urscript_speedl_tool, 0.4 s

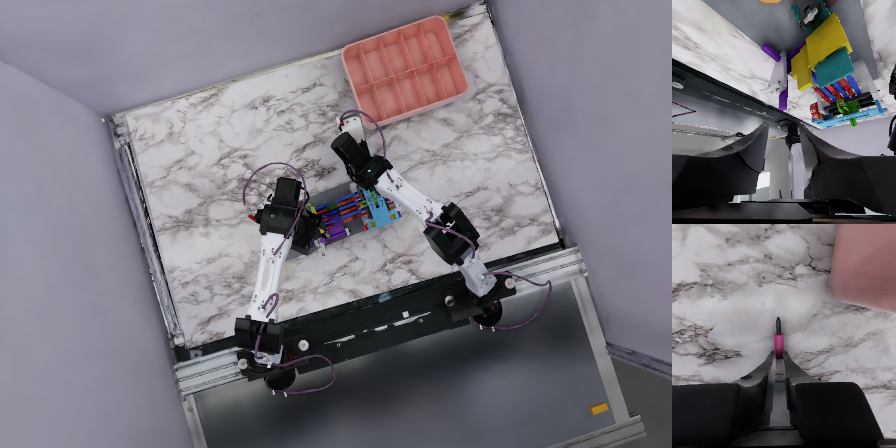R 49 1444 262, -17 86 48, 94 0 34, 12. L -52 1294 34, 23 97 -10, 40 -1 92, 44. Camera 1462, 0 100 5, 100 0 0

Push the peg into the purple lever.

speedl(in_tool([0.064, 0.005, -0.053, 0.00, 0.00, 0.00]), a=5) # right
rq_move(255) # right
speedl(in_tool([-0.001, 0.000, -0.002, -0.01, 0.00, 0.00]), a=5) # left
rq_move(127) # left
